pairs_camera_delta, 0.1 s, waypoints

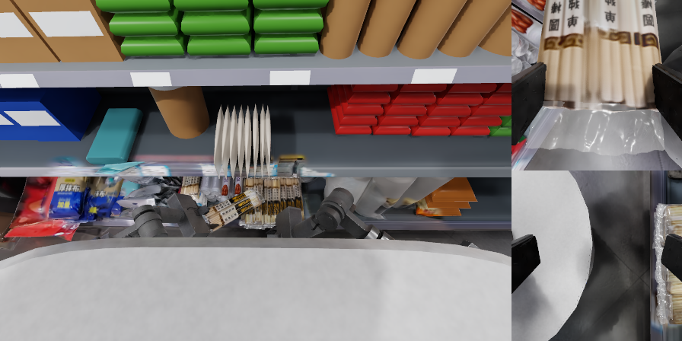R 51 263 832, -39 47 79, 2 -85 52, 94. L -170 184 938, 43 21 88, 54 72 -44, 68. Base. Camera 1122, -3 -52 -86

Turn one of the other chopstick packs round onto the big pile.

R: position x=+1 y=+0 z=+0 rotation rx=-0.1 ry=+0.0 rz=+0.2 | L: position x=+21 y=+29 z=-20 rotation rx=+0.1 ry=+6.9 rz=+9.1 grip=-20 | base forward=+0 left=+0 turn_left=+0.0
